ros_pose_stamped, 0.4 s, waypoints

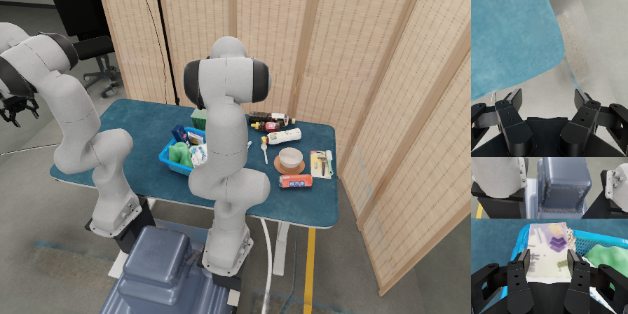R 305 -95 210, -59 10 -80, -2 99 13, 47. L 125 734 279, 0 0 -100, -94 33 0, 68. Camera -522 -440 1022, 67 22 -71, 31 -95 0
right_pose: {position: {x: 0.3048, y: -0.0951, z: 0.2104}, orientation: {x: 0.028, y: -0.948, z: -0.061, w: 0.311}}
right_gripper: {position: 0.0469}
left_pose: {position: {x: 0.1247, y: 0.7336, z: 0.2789}, orientation: {x: -0.578, y: 0.816, z: -0.001, w: 0.001}}
left_gripper: {position: 0.0683}

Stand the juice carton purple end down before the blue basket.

right_pose: {position: {x: 0.3004, y: -0.0945, z: 0.2264}, orientation: {x: 0.230, y: -0.936, z: -0.094, w: 0.251}}
right_gripper: {position: 0.0068}
left_pose: {position: {x: 0.1244, y: 0.7334, z: 0.2788}, orientation: {x: -0.578, y: 0.816, z: -0.001, w: 0.002}}
left_gripper: {position: 0.0684}
